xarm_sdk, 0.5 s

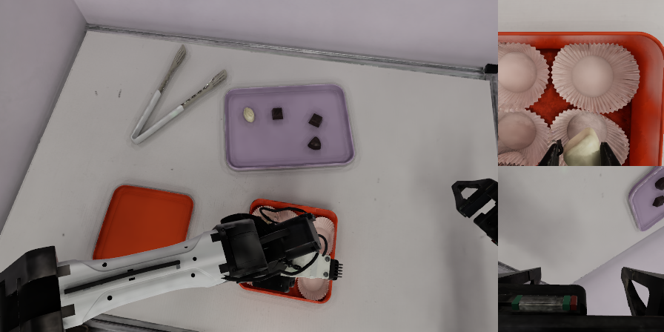R 345 -376 175, 65 13 -75, 33 84 43, 90. L 202 -70 61, 2 -36 -93, -100 3 -3, 28. Camera 131 -14 758, 36 7 -93, 15 -99 -1
right.set_servo_cartesian([345.1, -375.9, 175.0, 150.2, 30.3, 142.3])
right.set_gripper_position(850)
left.set_servo_cartesian([202.3, -70.3, 61.1, -178.1, -20.9, -92.6])
left.set_gripper_position(260)

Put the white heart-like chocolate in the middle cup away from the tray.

right.set_servo_cartesian([345.2, -376.0, 175.2, 150.2, 30.3, 142.2])
left.set_servo_cartesian([199.6, -64.0, 26.1, -179.5, -18.1, -91.6])
left.set_gripper_position(163)
